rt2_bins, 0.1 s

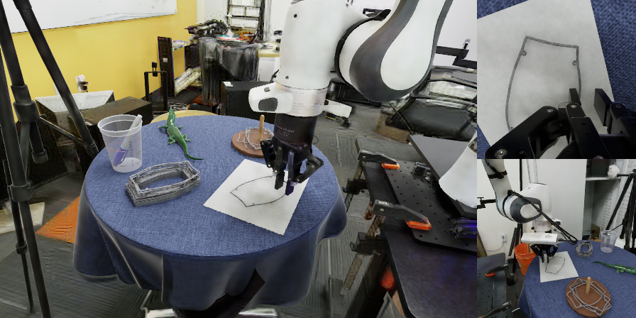R 396 71 35, -1 1 -100, -84 54 1, 23. Camera 413 556 378, 15 -84 -52, -98 -21 6

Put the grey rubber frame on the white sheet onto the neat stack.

0 128 128 126 128 128 128 189
